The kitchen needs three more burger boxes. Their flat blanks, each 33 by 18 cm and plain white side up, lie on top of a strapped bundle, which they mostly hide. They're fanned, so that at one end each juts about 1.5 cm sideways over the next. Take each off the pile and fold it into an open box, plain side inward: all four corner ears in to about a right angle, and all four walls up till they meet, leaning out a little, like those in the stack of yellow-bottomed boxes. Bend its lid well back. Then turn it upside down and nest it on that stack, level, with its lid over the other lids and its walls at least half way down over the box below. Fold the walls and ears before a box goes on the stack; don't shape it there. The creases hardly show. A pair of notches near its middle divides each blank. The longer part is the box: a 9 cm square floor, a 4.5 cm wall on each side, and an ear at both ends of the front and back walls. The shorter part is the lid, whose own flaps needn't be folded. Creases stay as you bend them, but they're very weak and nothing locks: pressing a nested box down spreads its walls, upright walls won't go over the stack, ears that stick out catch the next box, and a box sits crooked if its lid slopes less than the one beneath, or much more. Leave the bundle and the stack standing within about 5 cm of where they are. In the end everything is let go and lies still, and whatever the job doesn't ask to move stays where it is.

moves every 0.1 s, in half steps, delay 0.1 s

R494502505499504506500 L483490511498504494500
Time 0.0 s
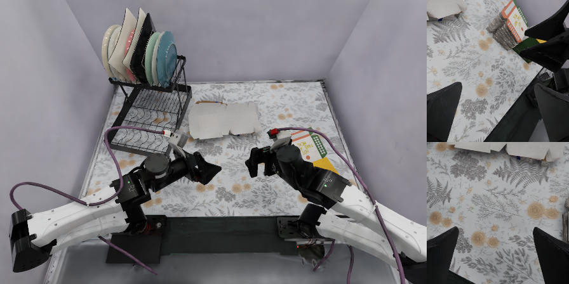C558 R534665338460550576591516537092 L494658331577523559560443444093

R489502512499508514500 L466482522494506487500
R481504521498514523493 L447472533489512480486
R473498527498518530493 L440464531487518474486
R471488528501518533495 L458466511488526476490
R470482532503520536495 L464464501490534475489
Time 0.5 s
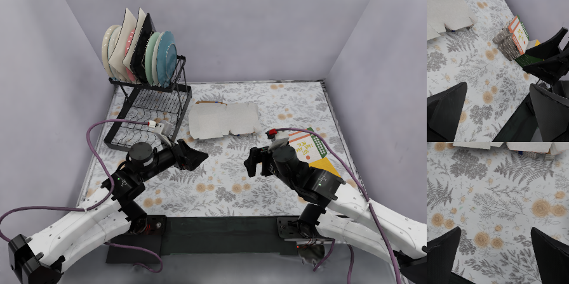C558 R532669339460552576592522533086 L483654340576518563558436449079

R471480537503522539495 L467460501489538473490
R472478538504524540500 L461452509490538469492
R470478542503528542494 L454440516494536467489
R470478545502530544494 L456426512499538464490
R473478543504528540500 L465420505506536469493
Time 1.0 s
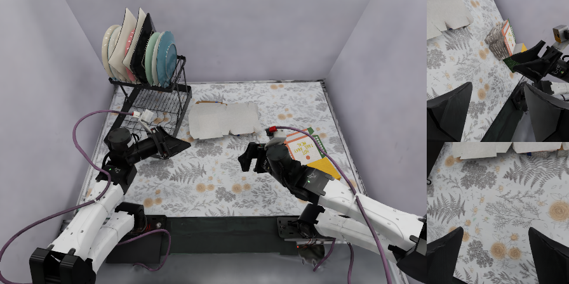C558 R527671343460549577590537523079 L472653347583514554542421456063

R471478544505530545494 L467416504510534471500
R469476548505532547495 L467416504513532474500
R465476552504536553491 L476428499515524483500
R462476554504536556495 L488440494517518492500
R462474554504538559491 L501450486519514498500
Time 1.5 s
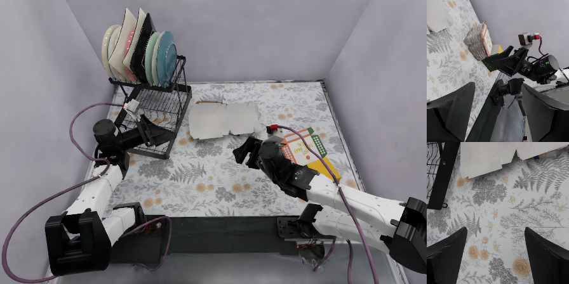C558 R521674349464545582583555507069 L464646352589501545522412458059

R462472554505538560494 L502460490518510501500
R460468553505538560491 L502468493514508501500
R458468550505538560495 L500472497513504503500
R459468548505536560491 L500478500510502502500
R458462550505538560494 L500488500506500501500
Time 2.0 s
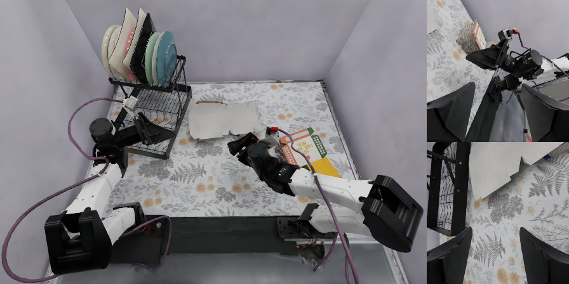C558 R515677356470540587566574489057 L465642350592498540519415452059

R456456554506538562491
R453448556508538563495
R451442557510538564491
R456442554511536561494
R463444543510530551500
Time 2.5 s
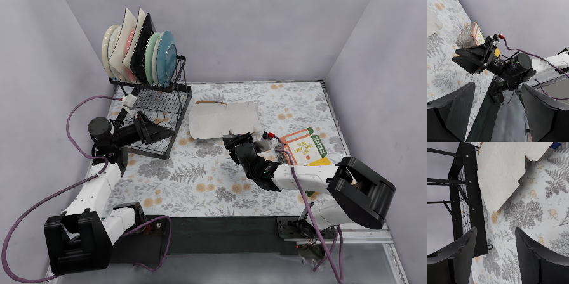C558 R509681363478537590542587474045 L465640350592497539519416450059

R469446538509526546494
R474448534510522541495
R474454531509520536500
R474458529508520532500
R473460527508518529500
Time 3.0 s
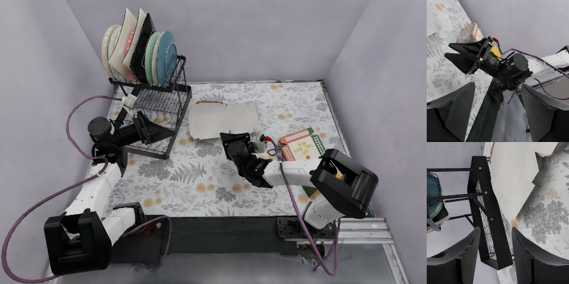C558 R505680368483534592521593470038 L465640350592497539519416449059

R475458526508518529500
R477462526509516527500
R482462519508514522500
R485462517508510517500
R487460513509508514500
